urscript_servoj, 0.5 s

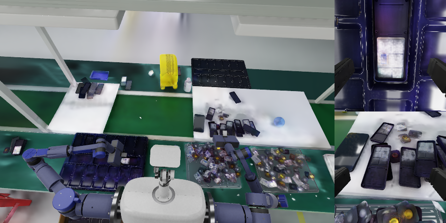R joints -52 52 85 -139 22 85 30, 528 -369 168, 81 2 -58, 2 -100 0, 82. L joints -21 34 6 -131 -81 69 13, 330 306 88, 2 -26 -97, -100 -2 -1, 73. Camera -83 -14 1308, 56 3 -83, 6 -100 1
servoj([-0.9116, 0.9012, 1.4774, -2.4191, 0.3907, 1.4815, 0.5265]) # right
rq_move(0) # right
servoj([-0.3606, 0.5985, 0.1042, -2.2912, -1.4123, 1.1994, 0.2304]) # left
rq_move(27) # left

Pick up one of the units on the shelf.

servoj([-0.5851, 0.9628, 1.1763, -2.1637, 0.4549, 1.6465, 0.6666]) # right
rq_move(26) # left
